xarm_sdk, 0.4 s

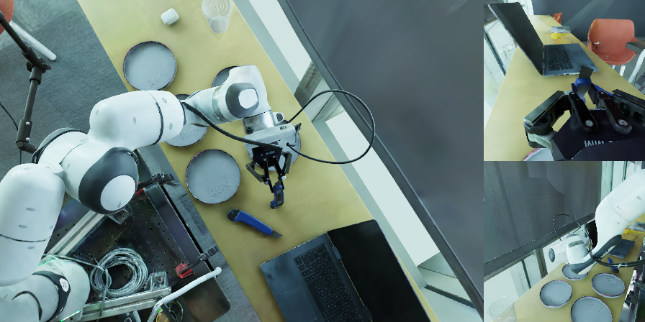R 623 -46 111, -19 -92 -34, -98 20 1, 28. Camera 500 -61 1185, 7 12 -99, 87 -49 0
arm.set_servo_cartesian([623.3, -45.7, 111.0, 178.0, -70.3, -99.6])
arm.set_gripper_position(270)

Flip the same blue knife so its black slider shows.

arm.set_servo_cartesian([634.4, -20.3, 85.3, 179.6, -63.8, -102.1])
arm.set_gripper_position(3)
